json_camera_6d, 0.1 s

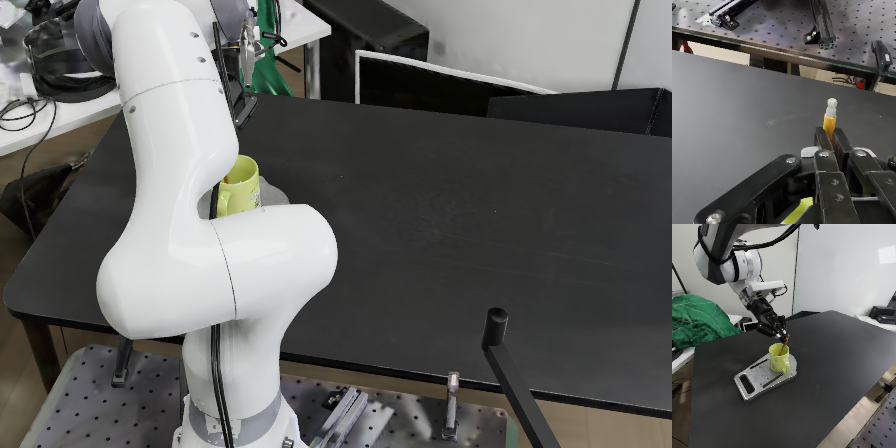R -189 -127 1398, 8 97 -22, -100 6 -7, 7. Camera 1045, 0 -74 -68
{"arm": {"position": [-0.189, -0.127, 1.398], "rotation": [0.059, -0.226, -0.972, -0.995, 0.061, -0.075], "gripper": 0.007}}

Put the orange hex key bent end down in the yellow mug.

{"arm": {"position": [-0.188, -0.105, 1.428], "rotation": [0.066, -0.206, -0.976, -0.995, 0.065, -0.080], "gripper": 0.000}}
